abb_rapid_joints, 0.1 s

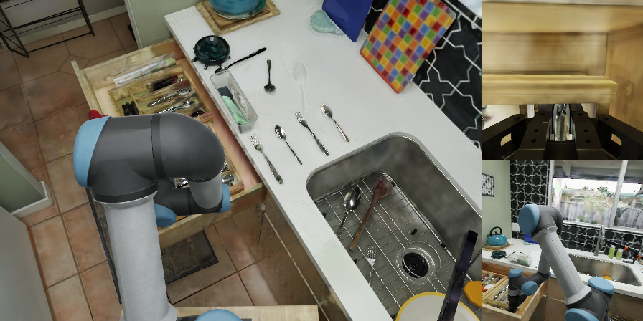R joints -175 -47 127 -167 -84 159, 437 197 -156, -5 10 -99, -44 89 11, 13. Camera -91 -41 1058, 51 -1 -86, -2 -100 0
MoveAbsJ [-175.2,-47.2,126.7,-167.1,-84.4,158.8], vmax, fine, tool0;
g_MoveTo 13.1;

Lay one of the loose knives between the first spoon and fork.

MoveAbsJ [-174.6,-47.4,126.2,-166.8,-85.1,159.3], vmax, fine, tool0;
